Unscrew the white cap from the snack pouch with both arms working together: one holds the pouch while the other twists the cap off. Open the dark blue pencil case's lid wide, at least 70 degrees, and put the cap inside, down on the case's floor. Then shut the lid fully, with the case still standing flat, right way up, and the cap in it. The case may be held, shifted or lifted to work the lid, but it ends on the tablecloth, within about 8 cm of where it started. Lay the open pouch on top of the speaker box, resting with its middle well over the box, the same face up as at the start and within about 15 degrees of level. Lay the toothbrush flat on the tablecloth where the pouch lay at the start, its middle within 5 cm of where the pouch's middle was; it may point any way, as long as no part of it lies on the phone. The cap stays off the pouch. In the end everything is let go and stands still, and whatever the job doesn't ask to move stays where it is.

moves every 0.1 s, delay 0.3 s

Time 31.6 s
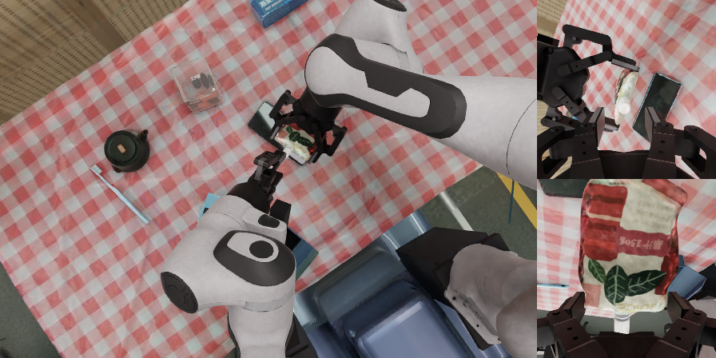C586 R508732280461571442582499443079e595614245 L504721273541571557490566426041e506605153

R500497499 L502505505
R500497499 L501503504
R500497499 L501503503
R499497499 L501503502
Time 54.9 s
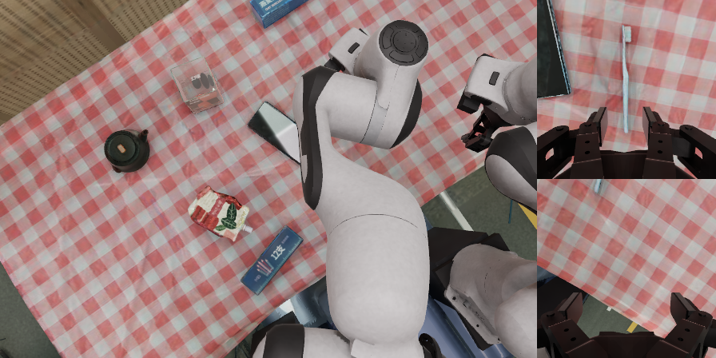C586 R596724295501600500539500592085e632608194 L543743309499600500569500572035e521626205

hold
hold
hold
hold
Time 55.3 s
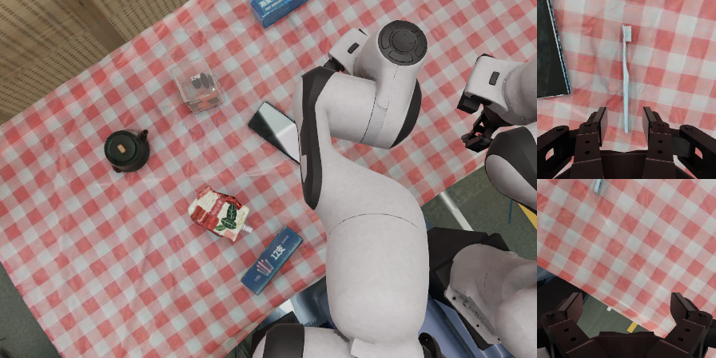C586 R596724295501600500539500592085e632608194 L543743309499600500569500572035e521626205

hold
hold
hold
hold
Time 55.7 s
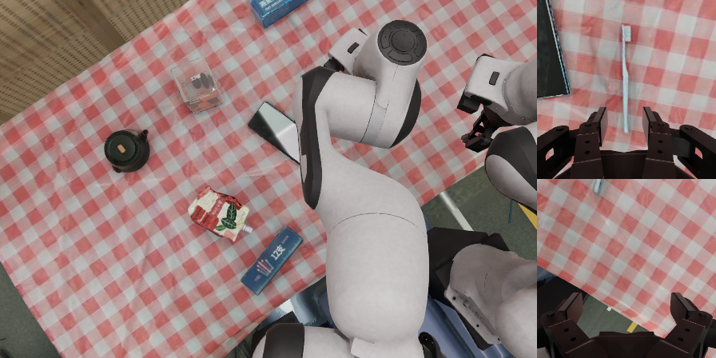C586 R596724295501600500539500592085e632608194 L543743309499600500569500572035e521626205

hold
hold
hold
hold
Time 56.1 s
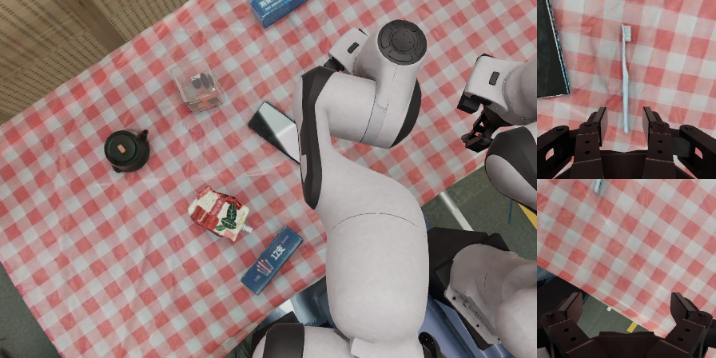C586 R596724295501600500539500592085e632608194 L543743309499600500569500572035e521626205

hold
hold
hold
hold
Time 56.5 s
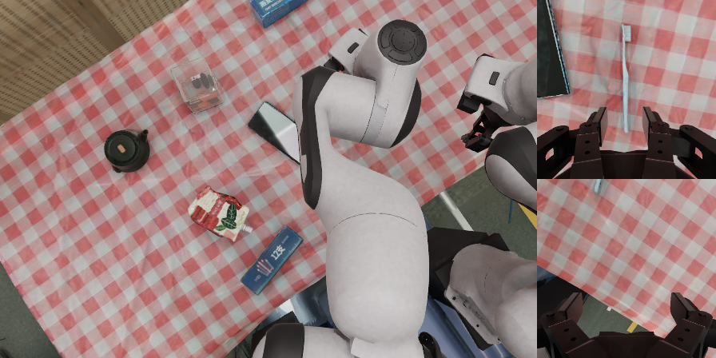C586 R596724295501600500539500592085e632608194 L543743309499600500569500572035e521626205

done
